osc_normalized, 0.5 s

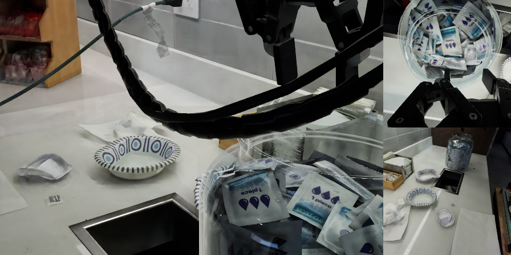R 522 -277 296, 21 -1 -98, -22 97 -6, 54. Camera 228 -569 406, 48 80 -36, 86 -52 0

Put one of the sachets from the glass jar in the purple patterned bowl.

[-0.015, -0.053, -0.009, 0.006, -0.005, 0.015, -0.23]
